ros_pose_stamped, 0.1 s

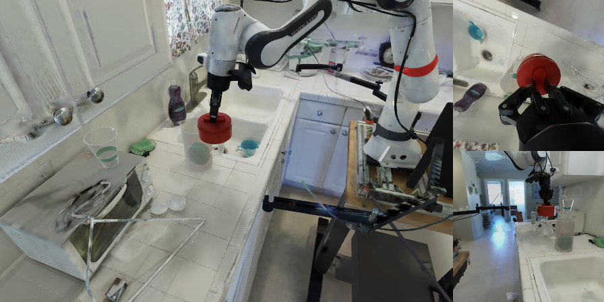R 627 308 300, 15 2 -99, -27 96 -2, 27. Camera 321 1041 780, 26 -74 -62, -94 -33 0
pose: {position: {x: 0.6269, y: 0.3079, z: 0.2997}, orientation: {x: -0.139, y: 0.987, z: 0.000, w: 0.075}}
gripper: {position: 0.0274}

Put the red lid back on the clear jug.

pose: {position: {x: 0.6728, y: 0.2882, z: 0.3078}, orientation: {x: -0.146, y: 0.985, z: 0.012, w: 0.086}}
gripper: {position: 0.0001}
